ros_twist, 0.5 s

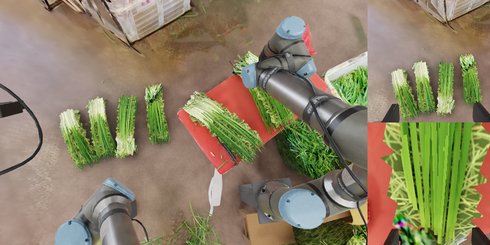R 556 -395 471, 1 2 -100, -33 94 1, 87. L 373 419 850, 49 3 -87, -2 -100 -5, 88. Camera 148 -20 1329, 25 -1 -97, -13 -99 -2

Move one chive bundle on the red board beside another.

right_twist: {linear: {x: -0.041, y: -0.014, z: -0.095}, angular: {x: 0.01, y: 0.01, z: 0.00}}
right_gripper: {position: 0.087}
left_twist: {linear: {x: 0.000, y: 0.000, z: 0.000}, angular: {x: 0.00, y: 0.00, z: 0.00}}
left_gripper: {position: 0.088}
